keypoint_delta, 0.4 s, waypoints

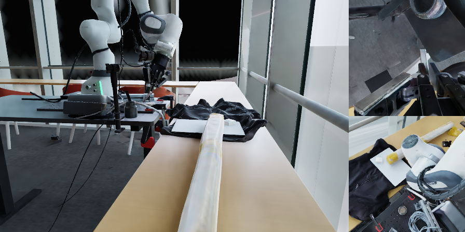R -108 145 1037, -34 89 -30, 61 45 65, 10. Camera 325, 0 24 97, 100 0 0

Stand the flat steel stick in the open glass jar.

R443476519532520522531506501
